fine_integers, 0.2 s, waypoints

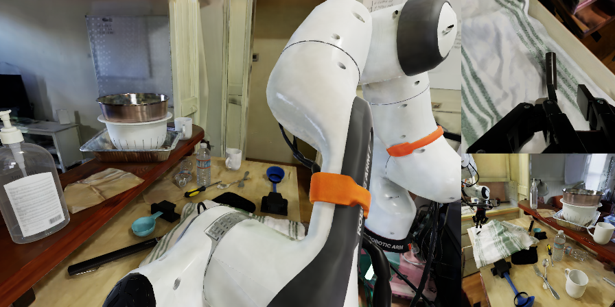R 219 392 51, -30 -49 -82, -85 52 -1, 29. Camera 208 629 519, 35 -86 -38, -92 -39 4
21880,39176,5144,12569,-22550,4063,2901

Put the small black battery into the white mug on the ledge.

21886,37119,3855,12740,-22371,4045,2892
